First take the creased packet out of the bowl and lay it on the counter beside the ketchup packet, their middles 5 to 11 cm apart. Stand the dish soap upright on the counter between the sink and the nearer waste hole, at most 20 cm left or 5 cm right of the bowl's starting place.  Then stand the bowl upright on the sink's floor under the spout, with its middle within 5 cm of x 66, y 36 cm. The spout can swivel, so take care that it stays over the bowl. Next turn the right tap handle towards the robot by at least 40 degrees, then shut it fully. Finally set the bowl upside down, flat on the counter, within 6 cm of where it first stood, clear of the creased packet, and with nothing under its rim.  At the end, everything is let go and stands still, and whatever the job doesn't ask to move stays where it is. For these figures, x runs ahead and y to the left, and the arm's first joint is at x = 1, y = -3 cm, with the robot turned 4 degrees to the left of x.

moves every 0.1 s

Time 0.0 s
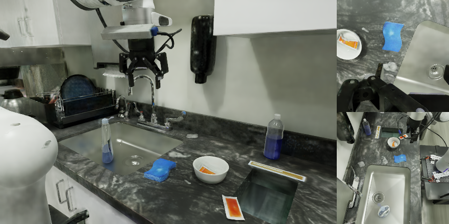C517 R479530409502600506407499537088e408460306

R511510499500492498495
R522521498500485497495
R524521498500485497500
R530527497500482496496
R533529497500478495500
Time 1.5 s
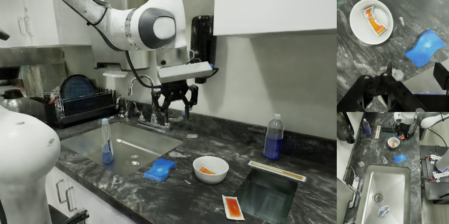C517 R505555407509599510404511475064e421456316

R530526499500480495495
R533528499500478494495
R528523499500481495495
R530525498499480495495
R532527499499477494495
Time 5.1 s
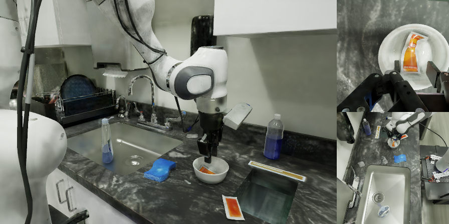C517 R531589406505600507442509419044e442459352

R502533502490499507500
R501527501494499504500
R499521499497500503500
R499516498498500503500
R500512498
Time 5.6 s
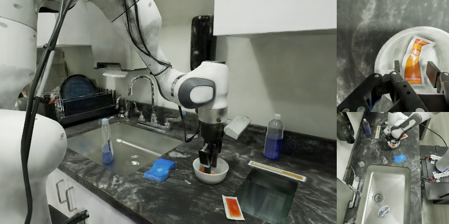C517 R532598407502600500443501418044e446463363

R500511499
R500508499
R501509499
R501509499
R501509499
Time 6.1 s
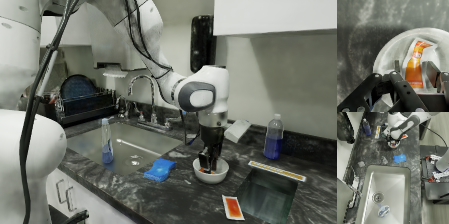C517 R532601406501600499443500418044e447465365

R501507499
R501505499
R500503500
hold
hold
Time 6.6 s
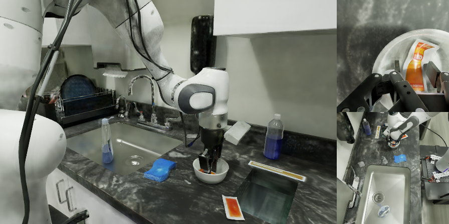C517 R532603406501600499443500418044e447465366

hold
hold
hold
hold
hold
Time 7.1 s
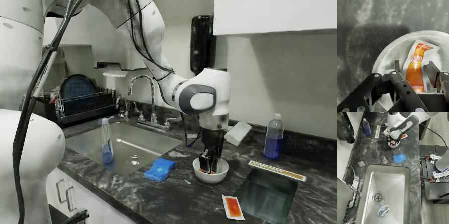C517 R532603406500600499442500418044e448465366

hold
hold
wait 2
R500499499500500500460
R500499499500500500460
R500499499500500500460
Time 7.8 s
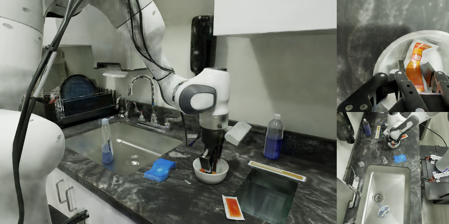C517 R532603407500600500442500418032e448465366

R499500499500500500468
R499500499500500500469
R499500499500500500470
R499500498500500500470
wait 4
R499479499506502496490
R499458500512504491490
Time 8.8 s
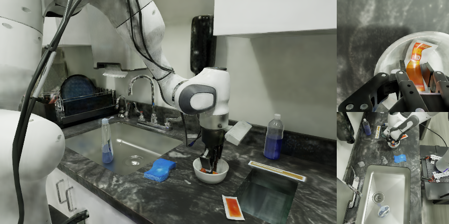C517 R533601407503600502442503419030e447464364

R497445496516510489490
R490439491516514490490
R483455484512520495490
R478474480507523500490
R478490477503525503490
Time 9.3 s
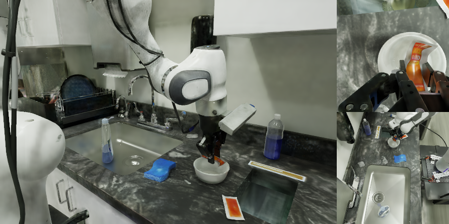C517 R532586401513598514428519433030e441457344

R482499476500527504490
R486503474499527504490
R489503473498528504490
R489502472498528504490
R489500471498528505490
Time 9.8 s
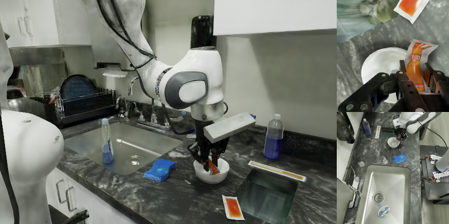C517 R528588391512599509409514460030e439456337

R488500471498528505490
R487499471498528506490
R486499472498528506490
R486499472498528506490
R486499472497528505490
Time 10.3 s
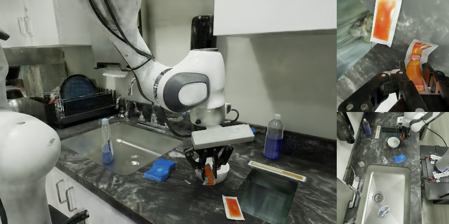C517 R525589381507600505401508493030e437455332

R487499471497527505490
R487500471497527506490
R487500471497528506490
R488513474497525505490
R490525477497522504490
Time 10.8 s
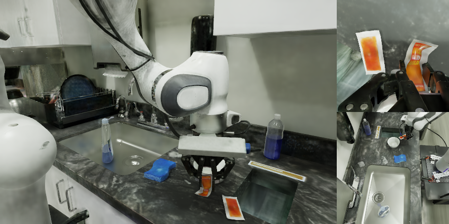C517 R521591371502600502403501524030e435455329

R492524484497515503490
R498529491497510502490
R502532496498507500490
R505530498498505500490
R505526499498502500490
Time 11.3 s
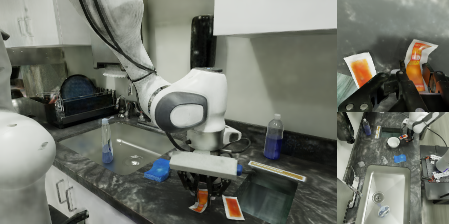C517 R519600367500600501406499534030e439456334

R505518501498501500525
R506510502498501499525
R506505502499500499525
R506502503499500499516
R505502503499500500507
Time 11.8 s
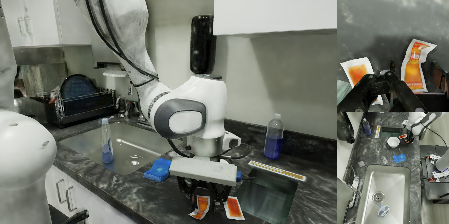C517 R519603367500600500406500534055e441456338

R505502503
R505502502
R505501501
R504501500
R503501499
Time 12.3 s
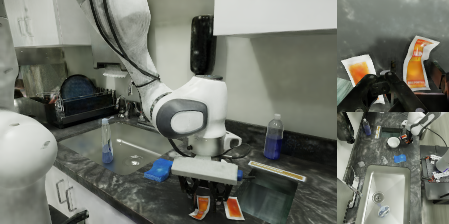C517 R520604368500600499406500534054e442456339

hold
hold
R497477501500502500500
R494455504501504500500
R483444511501512500508
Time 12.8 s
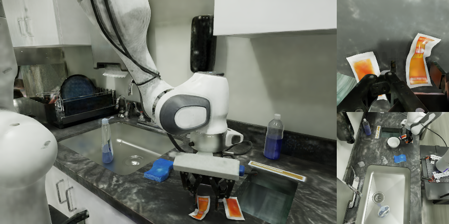C517 R521600368500600498407501536055e440456337

R472439517502519500508
R464444520502524500512
R459451520501526499506
R467468509499519499505
R477481499498512499500
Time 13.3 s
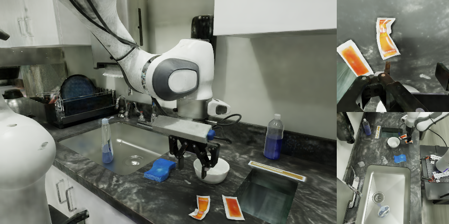C517 R512583379499600502418498557069e428455322

R486491491498506499500
R492496488497504499500
R493498488497503499500
R494498489497502499500
R494497491498502499500
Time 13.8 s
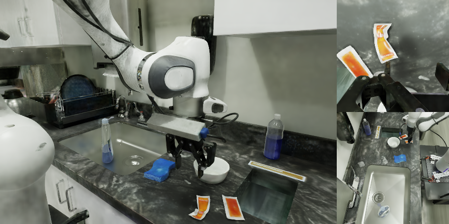C517 R510582377499600500420499560069e426455320

R496497495
R497497498
R499498499
hold
hold
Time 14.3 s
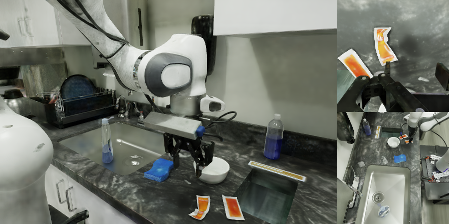C517 R509581376500600500421500561069e424455318

hold
R501502501
R501502501
R501502501
R501502501
R501502501
R501501501
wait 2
R502500501
R502500501
R503498504e502500503
R506496510499501499500e505499507
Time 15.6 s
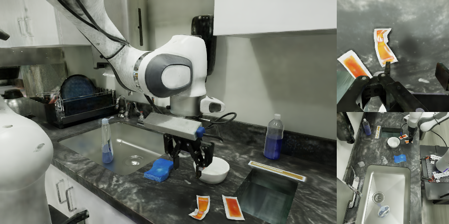C517 R509582376500600500421500561069e424455319

R510491520498503498500e509498513
R514487533497505497500e513497521
R517484547496507497500e518497529
R516481562495509496500e522497538
R513480576495510496500e524499546
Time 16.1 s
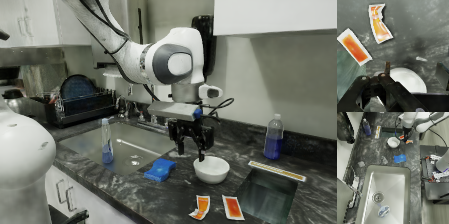C517 R513576390506600497425507565069e427455326

R506480591495511496500e524501554
R496481605497512496500e524503560
R483484617498513497500e522507565
R469487626500513497500e519511569
R452491631501513499500e516515571
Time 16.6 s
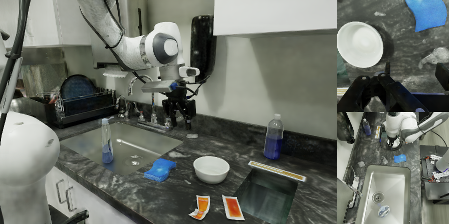C517 R506568431514599494434514574069e432456344

R436495632502513500500e512518571
R454499592501510502500e509515553
R443501589502510502500e504518553
R430501589503512503500e500520552
R407501596503513505500e495524555
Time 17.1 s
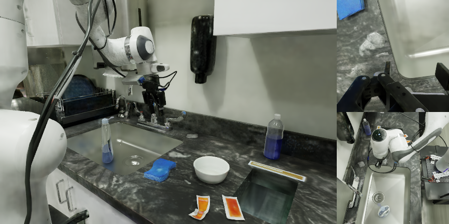C517 R480568469515599497443511582069e433461364

R425501572502509505500e496520543
R418503568502509506500e493522543
R414504562502510507500e492524542
R402503561501511508500e489526542
R396503556501510509500e486527541
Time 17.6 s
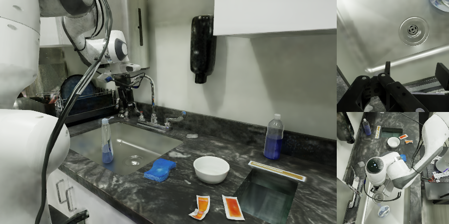C517 R444569493509600500451504587069e429468377

R402503547500510509500e486527538
R418503537499509508500e488524532
R438502527499508507500e491520525
R461500518499506506500e495515518
R480499511499504504500e498510511
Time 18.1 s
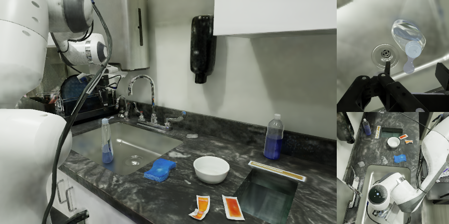C517 R416571504502600501458500591069e425474387

R492497505498503503500
R497496502498503503500
R497496501498502503500
R497496500499502503500
R497497500499502503500
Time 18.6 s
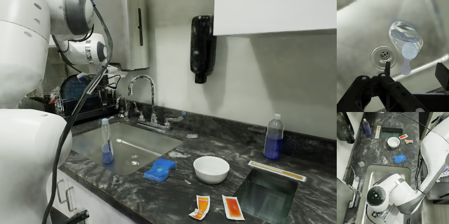C517 R415570505501600500459500591069e425475388

R498498500
hold
hold
hold
R499515500
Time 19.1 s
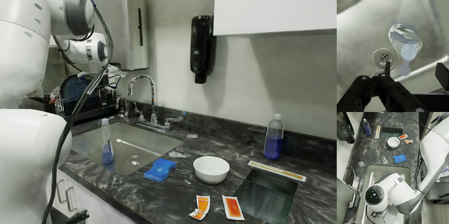C517 R415570505499600499460500592069e425476388

R498526499
R497532499
R497534500
R498530501
R498525501
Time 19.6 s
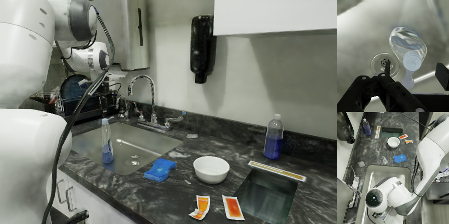C517 R414581504498600497461502592069e425479391

R499519500503499498500
R500515500503499498500
R500512500503499498500
R500510500503499498500
R501510500503499498500
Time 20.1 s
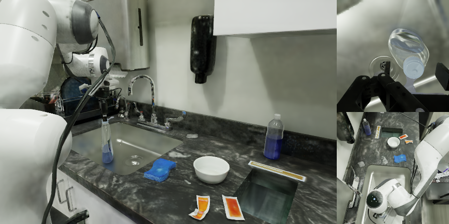C517 R414585504498600497461502592069e425481393

R501511500503499498500
R501511500503499498500
R501509500503499498500
R501506500503499497500
R502503500503499497500
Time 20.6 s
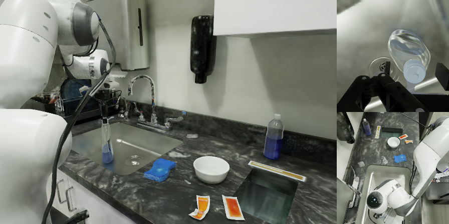C517 R413588504498600496461502592069e425482394

R502502500504499497500
R502502500504499497500
R502502499503499497500
R502501497502499497500
R502499497502499497500
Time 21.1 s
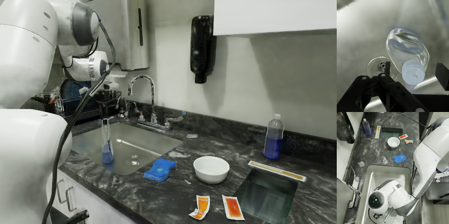C517 R413590505499600499460501592069e425481394

R502497497
R502496497
R502496497
R501498499
hold
